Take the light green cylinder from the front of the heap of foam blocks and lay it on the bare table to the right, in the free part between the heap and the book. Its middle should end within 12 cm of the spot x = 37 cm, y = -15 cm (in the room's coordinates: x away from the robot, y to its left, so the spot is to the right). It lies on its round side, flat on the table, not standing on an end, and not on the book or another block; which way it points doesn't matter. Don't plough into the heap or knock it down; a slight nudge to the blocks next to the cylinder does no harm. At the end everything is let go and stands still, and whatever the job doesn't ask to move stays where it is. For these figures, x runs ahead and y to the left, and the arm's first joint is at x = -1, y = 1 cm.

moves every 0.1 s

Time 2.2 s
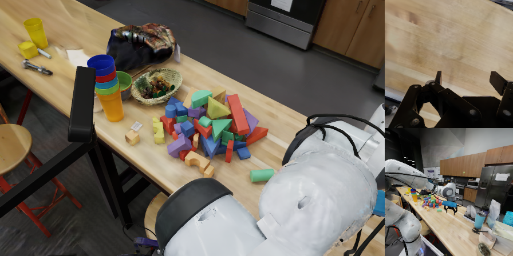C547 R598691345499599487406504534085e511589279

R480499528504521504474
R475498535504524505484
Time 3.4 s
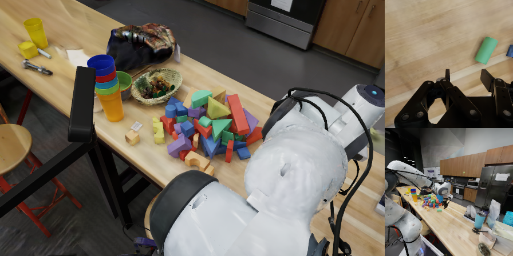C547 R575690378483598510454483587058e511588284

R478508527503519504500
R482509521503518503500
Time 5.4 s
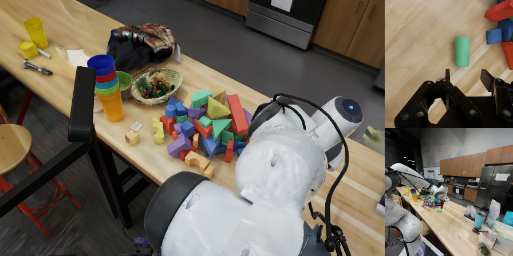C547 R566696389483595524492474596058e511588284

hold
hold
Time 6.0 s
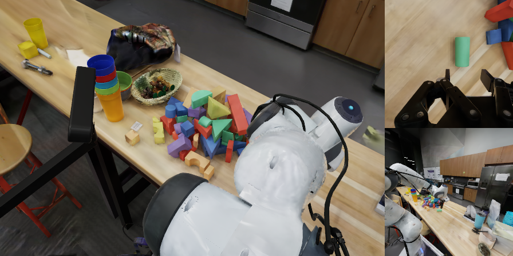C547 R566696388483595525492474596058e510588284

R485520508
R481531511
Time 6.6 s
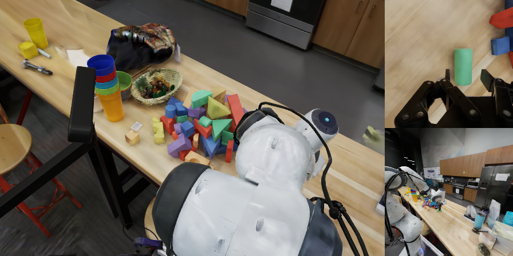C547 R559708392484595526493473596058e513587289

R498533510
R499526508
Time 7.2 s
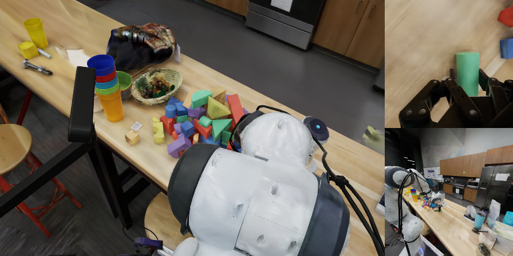C547 R558717394484595525496474596040e518587297

R502503504500497500460
R502505501500497500465
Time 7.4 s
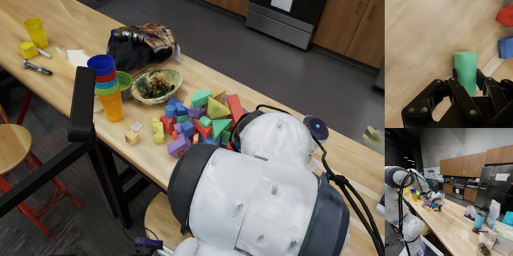C547 R558717395484595525496474596036e518587297

R502505501500497500465
R502505501500497500465
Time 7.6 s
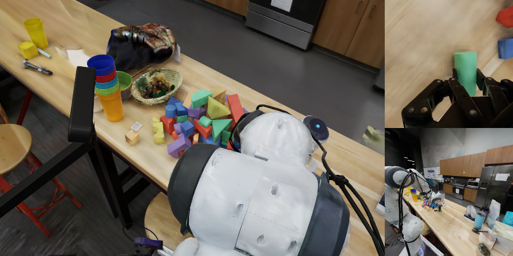C547 R558717395484595526495473596035e518587297

R502505500
R502505500
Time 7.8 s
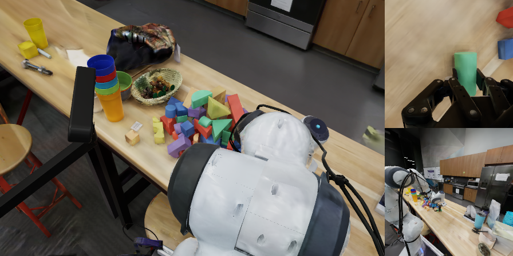C547 R558717395484595526494473596035e518587297

R502505500
R502505500
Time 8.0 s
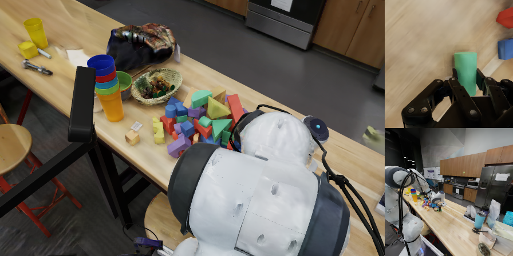C547 R558717395484595526493473596035e518587297

R508482495
R513460490
R513460490
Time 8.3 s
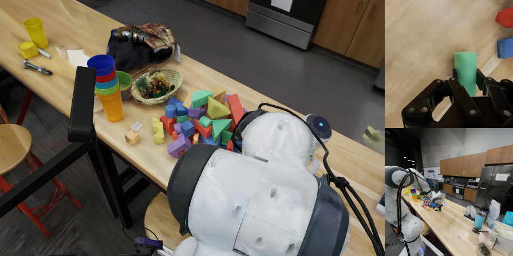C547 R559714395483595525492473596035e517587296

R511465491
R505476492
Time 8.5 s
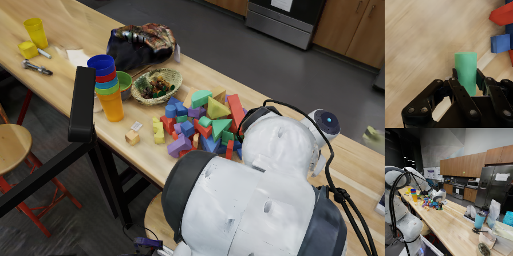C547 R561709394483595526492472596035e516587293

R501486493
R501491493
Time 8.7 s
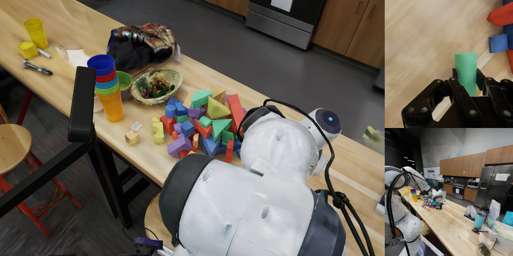C547 R561709394483595526492472596035e515587292

R501492493497501500490
R502492495
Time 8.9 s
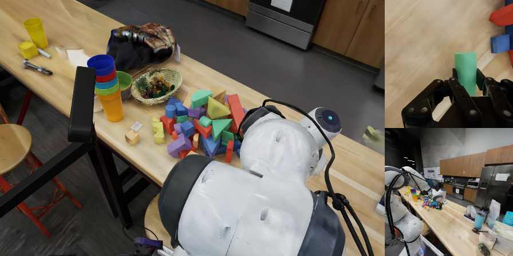C547 R561708393483595525492473596035e515587292

R502493497
R501495499
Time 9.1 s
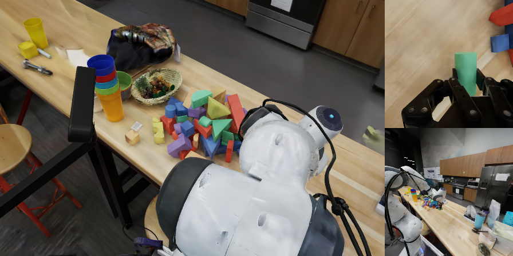C547 R561707392483595524493474596035e514587291

R500498500
hold
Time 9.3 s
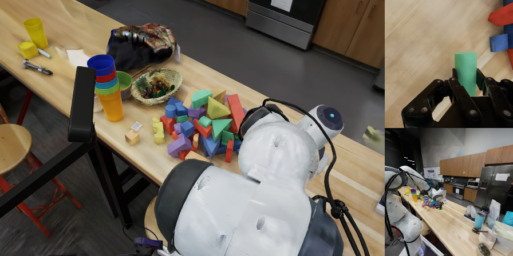C547 R561706392483595524493474596035e514587290

hold
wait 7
R512498492
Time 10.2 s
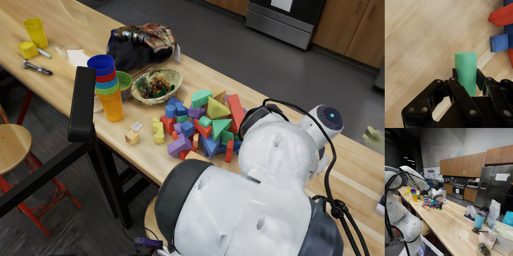C547 R561706392483595524493474596035e514587290

R524495483
R528494480
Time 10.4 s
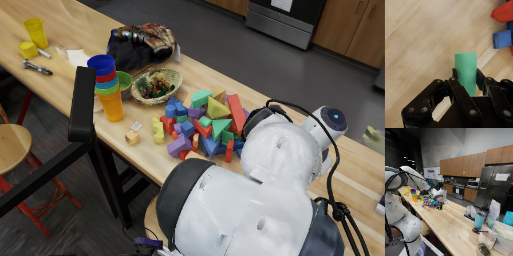C547 R564706390483596523494475597035e514587290

R533493476
R534493474
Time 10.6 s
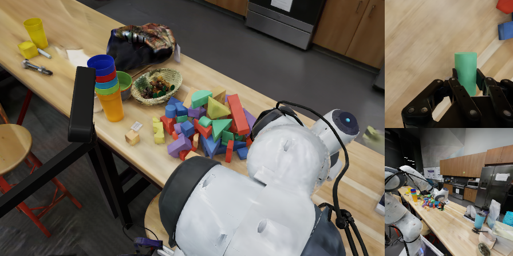C547 R570706386483596523495476597035e515587290

R533493473502498499490
R535494472502497499490
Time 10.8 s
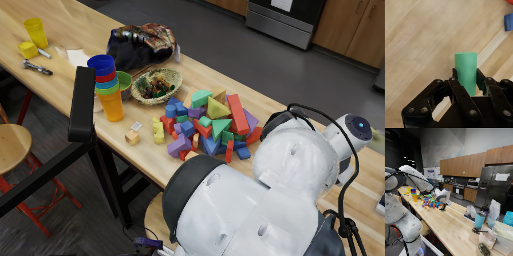C547 R575705382483596523496476597035e515587289

R535495472502497499490
R534496473502497499490
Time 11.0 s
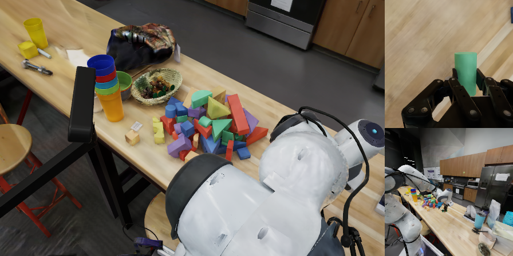C547 R581705378484596524496475597035e515587289

R535500473502497500490
R536503472501497500490
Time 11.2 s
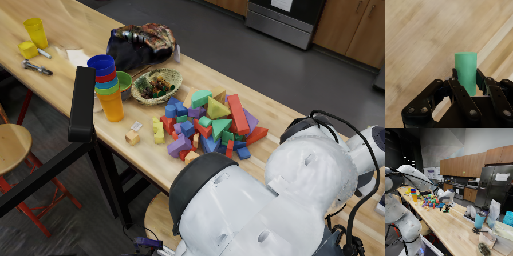C547 R584705375484596524496475597035e516587288

R535506474501497500490
R534514476500497500490
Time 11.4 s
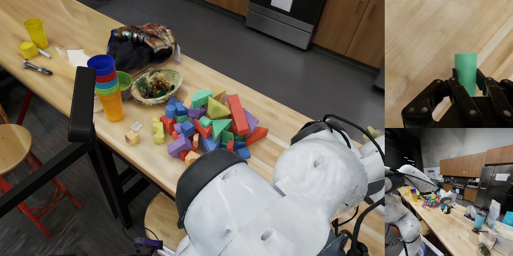C547 R591706369484595525496474597035e517587289

R532522478500496500490
R523526486500496499490
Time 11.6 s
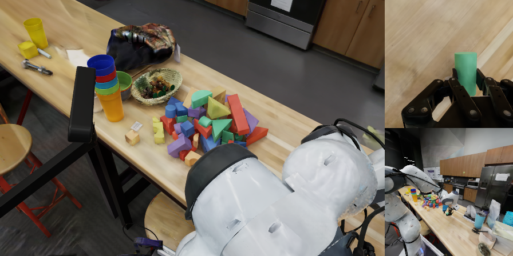C547 R595708365483595524496475597035e520587291

R515527494501497499490
R509523501501497498490
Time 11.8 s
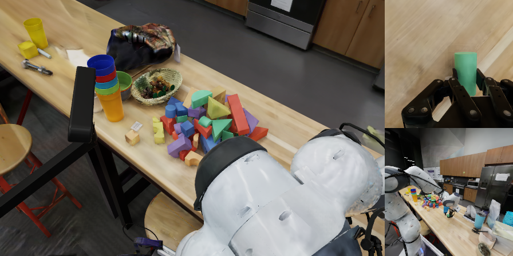C547 R597712363482596522495476597035e522587294

R505518505502498499490
R504512507503498499490
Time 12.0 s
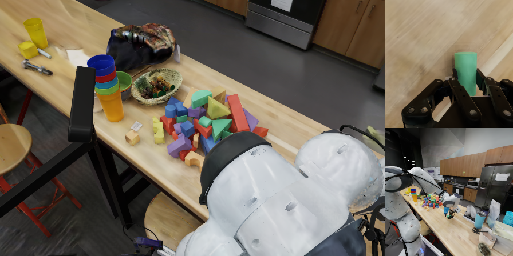C547 R597715362482596521495477597035e524587296

R503508508504499499490
R503504509504499498525
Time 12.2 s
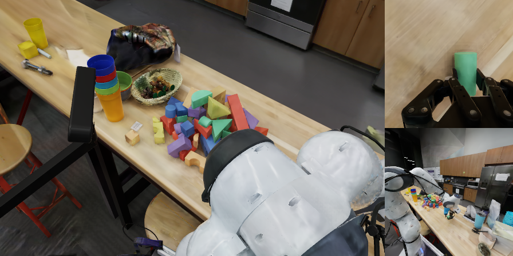C547 R597716362482596521495478597035e525587297

R503502509504499498525
R503502509504499498525
